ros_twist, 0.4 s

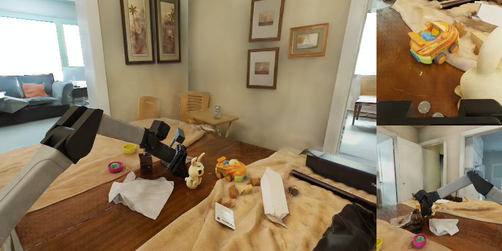R 607 98 11, 69 -50 -52, -58 -81 0, 15. Camera 126 -466 437, 63 72 -29, 76 -65 0

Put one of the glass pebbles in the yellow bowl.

twist: {linear: {x: -0.038, y: 0.010, z: 0.161}, angular: {x: 0.04, y: 0.08, z: 0.23}}
gripper: {position: 0.000}
